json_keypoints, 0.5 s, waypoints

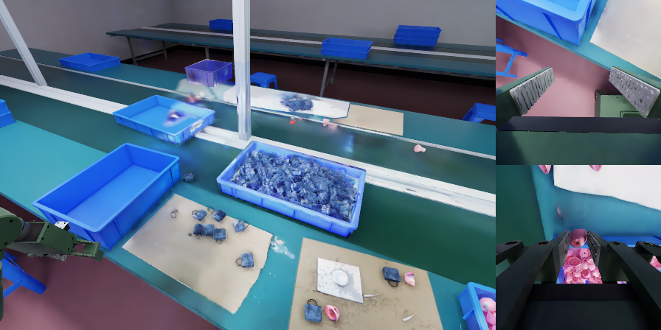R 229 -806 118, 8 19 -98, -93 36 0, 29. L 454 441 104, 33 2 -94, 1 -100 -1, 85. Base. Camera 109 2 679, 79 1 -61, 1 -100 0
{"right": {"points": [220.4, -829.2, 235.8, 252.1, -815.0, 118.4, 206.9, -797.3, 118.4]}, "left": {"points": [413.8, 439.2, 217.3, 454.2, 388.6, 103.4, 453.2, 493.8, 104.9]}, "base": [0.0, 0.0, 0.000]}

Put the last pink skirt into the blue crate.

{"right": {"points": [251.5, -771.0, 311.0, 276.2, -749.6, 193.4, 232.4, -743.6, 193.6]}, "left": {"points": [413.8, 439.1, 217.5, 454.2, 388.5, 103.6, 453.3, 493.7, 105.1]}}
